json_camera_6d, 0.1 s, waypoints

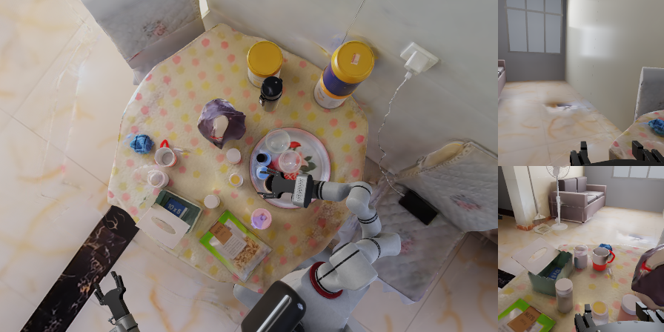R 48 57 1297, -84 -8 54, 13 -99 6, 63. L -480 387 1297, -54 -77 35, 82 -58 -1, 63. Camera 1534, -1 -8 -100
{"right": {"position": [0.048, 0.057, 1.297], "rotation": [-0.529, -0.121, -0.840, 0.132, -0.989, 0.059], "gripper": 0.063}, "left": {"position": [-0.480, 0.387, 1.297], "rotation": [-0.211, -0.282, -0.936, 0.816, -0.578, -0.009], "gripper": 0.063}}

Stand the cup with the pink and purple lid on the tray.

{"right": {"position": [0.070, 0.104, 1.294], "rotation": [-0.529, -0.083, -0.845, 0.034, -0.997, 0.076], "gripper": 0.063}, "left": {"position": [-0.480, 0.387, 1.297], "rotation": [-0.211, -0.282, -0.936, 0.816, -0.578, -0.009], "gripper": 0.063}}
